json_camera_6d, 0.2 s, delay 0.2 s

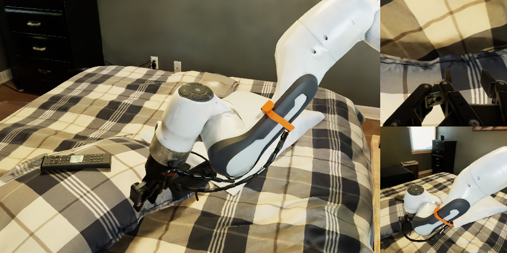R -112 189 927, -36 76 54, -61 25 -75, 46. Camera 831, 0 -87 -49
{"arm": {"position": [-0.112, 0.189, 0.927], "rotation": [0.704, 0.604, -0.375, -0.612, 0.247, -0.751], "gripper": 0.046}}

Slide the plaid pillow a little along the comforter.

{"arm": {"position": [-0.102, 0.093, 0.867], "rotation": [0.711, 0.600, -0.368, -0.608, 0.261, -0.750], "gripper": 0.088}}
